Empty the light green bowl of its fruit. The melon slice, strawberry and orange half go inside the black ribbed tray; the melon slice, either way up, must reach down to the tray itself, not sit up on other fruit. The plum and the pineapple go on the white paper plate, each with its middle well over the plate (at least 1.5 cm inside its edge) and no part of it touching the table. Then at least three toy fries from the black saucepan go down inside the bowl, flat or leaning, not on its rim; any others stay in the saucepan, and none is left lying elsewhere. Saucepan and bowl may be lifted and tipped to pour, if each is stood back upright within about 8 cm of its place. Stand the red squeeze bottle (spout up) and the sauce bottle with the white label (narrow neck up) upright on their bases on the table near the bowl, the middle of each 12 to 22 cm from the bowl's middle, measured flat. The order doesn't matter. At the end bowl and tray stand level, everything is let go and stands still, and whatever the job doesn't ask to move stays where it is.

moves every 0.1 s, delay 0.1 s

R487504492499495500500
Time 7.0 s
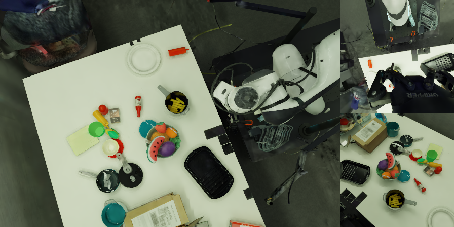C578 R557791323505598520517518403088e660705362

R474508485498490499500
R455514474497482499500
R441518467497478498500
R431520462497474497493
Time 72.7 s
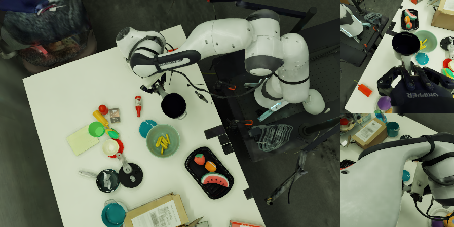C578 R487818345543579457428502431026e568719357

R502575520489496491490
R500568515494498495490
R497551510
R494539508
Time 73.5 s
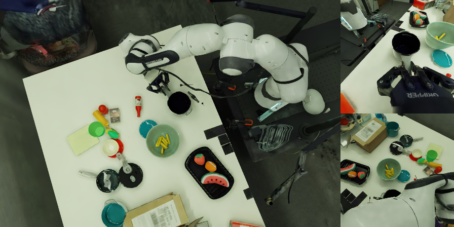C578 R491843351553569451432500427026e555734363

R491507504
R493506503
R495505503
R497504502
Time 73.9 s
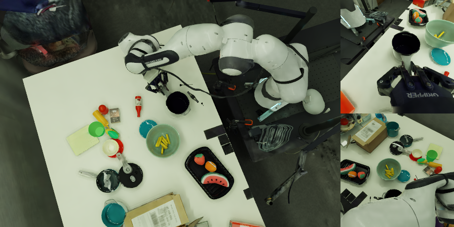C578 R489844352551571451431500428026e555735363

R499502501
hold
hold
hold
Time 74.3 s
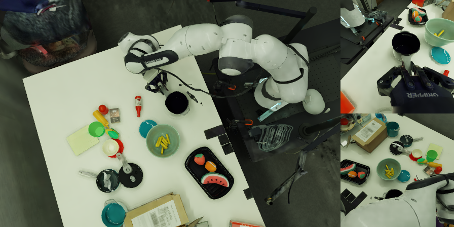C578 R489845352551571451430500428026e555736364

R500500500501500499522
R500500500500500499522
R501500500500500499522
R501500500500499500513
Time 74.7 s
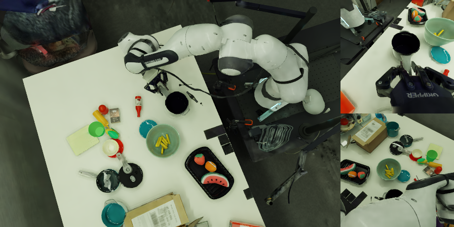C578 R488845352551571451430500429044e555736364

R501483500500497501500
R499467499500495502500
R493461497501480509500
R488461496502466515500
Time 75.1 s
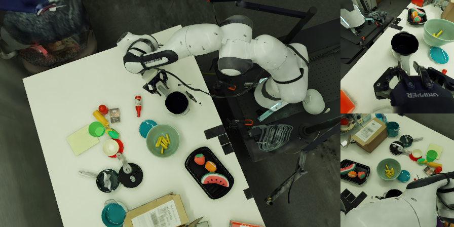C578 R486841352550572452432498426048e555735362

R483475494503452521500
R479489491503443525500
R475502491504438524500
R473508493504435523500
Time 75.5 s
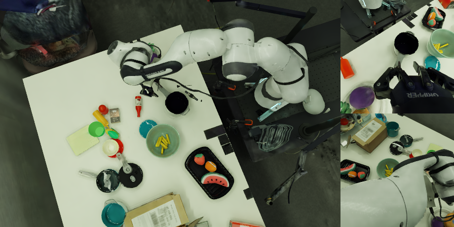C578 R481835349550583476469491405048e556732357

R472509495505433517500
R471508496506432512500
R471507497508432506500
R469509496510431502500
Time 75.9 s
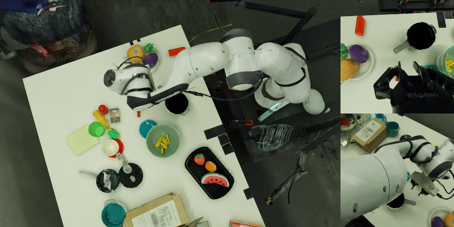C578 R472838346539591511534497406048e556732347

R467510495512431498506
R465511494513431495506
R465510493514435492507
R466509494515438491500
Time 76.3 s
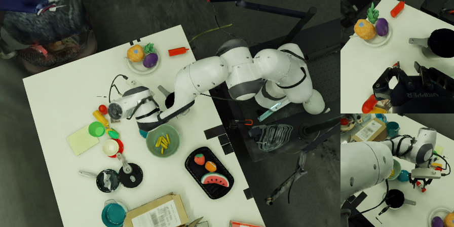C578 R463841343522587543585505447054e556735339

R472506495514448492500
R477505497512456493500
R487502499508471494500
R493499502504482496500
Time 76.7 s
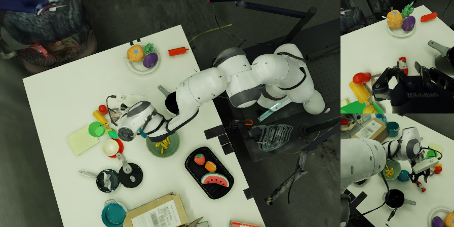C578 R454844341500579562600502496057e556737334

R497497503502489497500
R497497503501492499500
R498497503501493499500
R499498502500494499500
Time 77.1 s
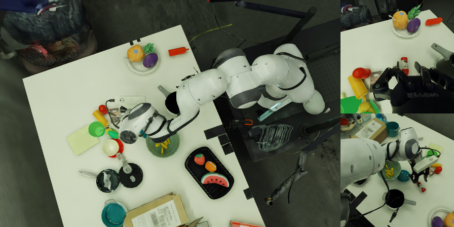C578 R453844341498578563600501502057e556737333

R501498502500495499500
R502497501
R503496501
R502496501
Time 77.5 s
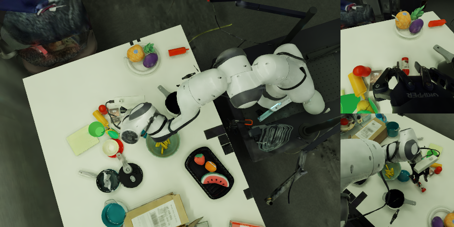C578 R453844341496578563600500506057e556737333

R502498501
hold
hold
R499502499
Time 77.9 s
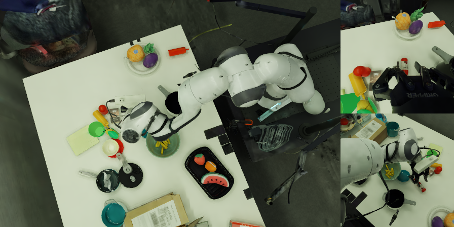C578 R454843342496578563600500506057e557735334

R499501498
R499501498
R499501498
R499513498
R499524498
R499536499
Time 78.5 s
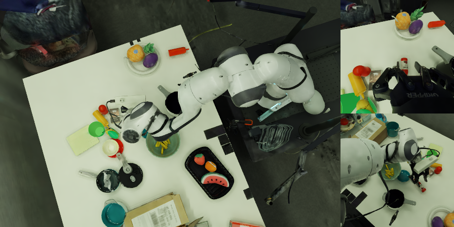C578 R454844341496578563600499507057e556736334

R499545499500500501500
R498541500
R497534500
R496520501
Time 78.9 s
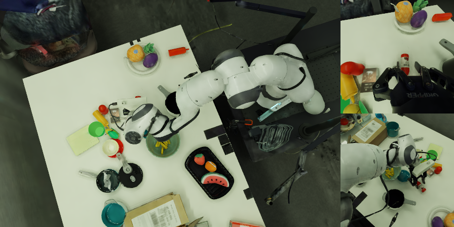C578 R455856341496578562600499508057e554740333

R495510501
R494504501
R493502501
R494502501
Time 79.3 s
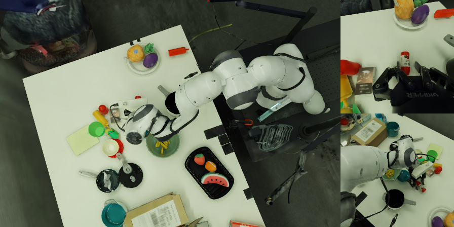C578 R455858341496578562600499508057e553741333

R494502501
R495503501
R496503501
R497502501
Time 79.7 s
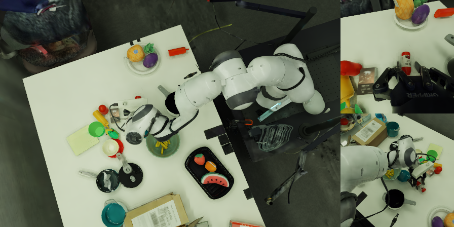C578 R454858341495578562600500507057e553742333

hold
hold
hold
R502498499
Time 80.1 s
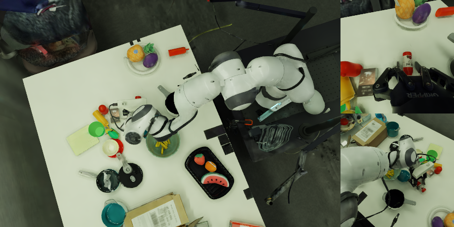C578 R453858341495578562600501507057e553743333

R502498500
R502499500
R502499500
R502499501
R502499501
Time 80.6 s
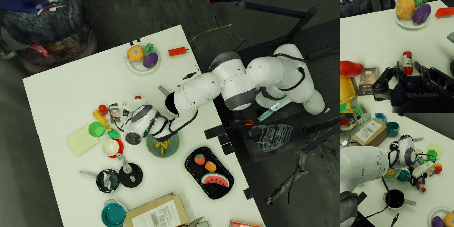C578 R453858341495578562600501507057e553743333

R502499501
R502499501501500499460
R502499500501500499460
R502499500500500500460
R501499500500500500460
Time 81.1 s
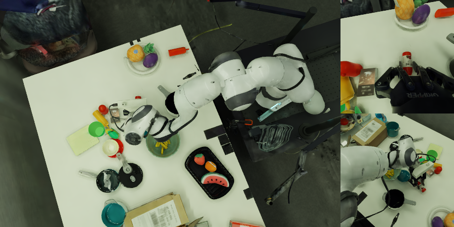C578 R453858341495578563600500507037e553743333

R500499500500500500467
R500499500500500500469
R500499500500500500469
R501483500498500500469
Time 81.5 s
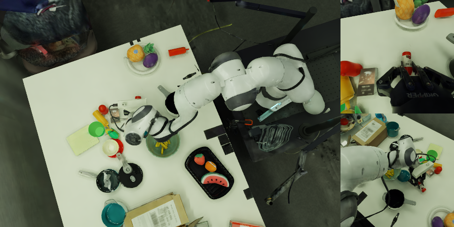C578 R453858341495578563600500507031e553743333

R501468500496499499490
R504459497483498496490
R509457495469496493490
R514468493459495491490
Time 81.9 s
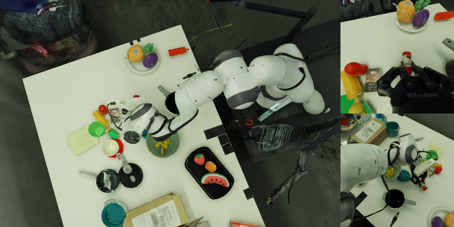C578 R452850340497583555600499508031e555738337

R514478494454493491490
R515487493453493492490
R515494489453493493490
R513496486453493493490
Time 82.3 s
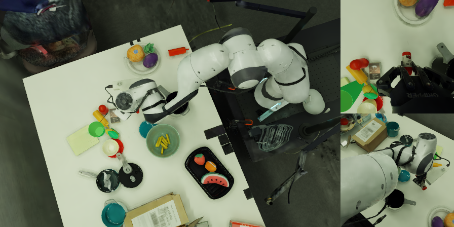C578 R455844340504598520599493513030e558729351

R511495484452493494490
R508493484451493494490
R506492484450493494490
R503493485449493494490
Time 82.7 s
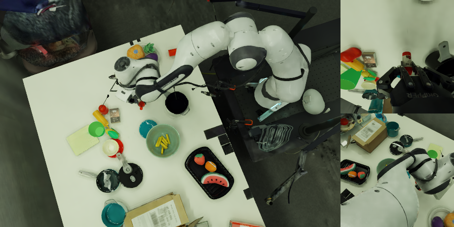C578 R462843337516594470597491523030e559731368

R499493484447494494490
R496507485455496496490
R494522485463497498490
R492527486476499500490
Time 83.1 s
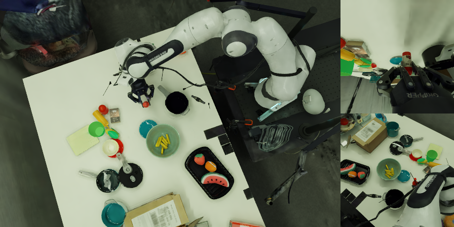C578 R466844335525574438595494530030e557740380

R492525486485500502490
R490511489490500503490
R500500500500500500490
hold
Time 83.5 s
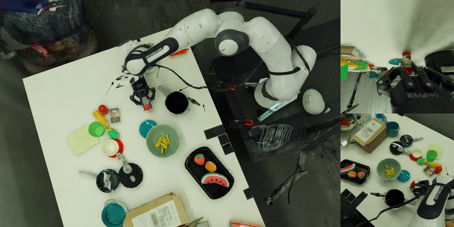C578 R467851332528565430594495532030e554749385

hold
R500500503
R500500503
R500500503
R495500503498501502490
R491499502495501505490
R491501502495501505490
R491502502495502504490
